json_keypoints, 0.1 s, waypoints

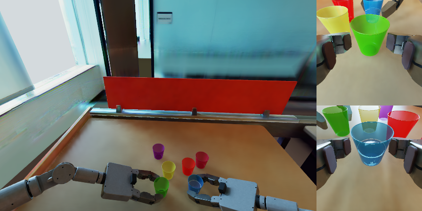R 527 -189 49, 51 73 -46, 81 -59 -4, 88. L 515 -2 51, 16 -86 -48, -99 -16 -4, 80. Base. Camera 53 0 808, 87 0 -50, 1 -100 0
{"right": {"points": [466.0, -275.8, 104.4, 483.7, -156.7, 51.2, 570.8, -220.3, 47.2]}, "left": {"points": [495.8, 100.9, 109.2, 465.2, -10.5, 49.4, 564.3, 5.7, 52.9]}, "base": [0.0, 0.0, 0.000]}

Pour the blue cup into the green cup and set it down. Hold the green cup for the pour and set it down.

{"right": {"points": [465.2, -277.2, 103.6, 477.7, -154.4, 50.5, 575.3, -225.7, 46.4]}, "left": {"points": [495.6, 101.4, 109.1, 455.7, -11.6, 48.8, 573.8, 7.6, 53.6]}, "base": [0.0, 0.0, -0.001]}
